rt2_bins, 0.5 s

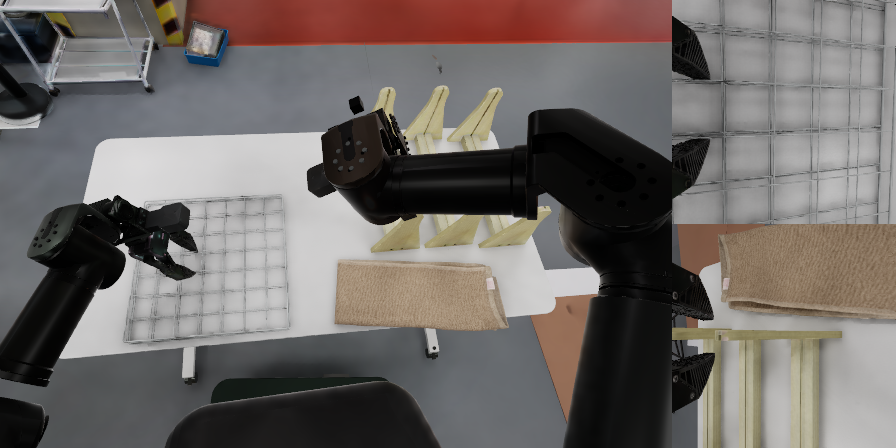R 496 -213 234, 5 -50 -86, 100 9 0, 32. L 451 270 16, -1 -39 -92, -100 -7 4, 53. Camera 135 -5 866, 44 -8 -89, -3 -100 7

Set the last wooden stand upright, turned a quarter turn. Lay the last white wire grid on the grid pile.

0 128 128 135 128 129 128 168 129 130 126 128 128 128 61
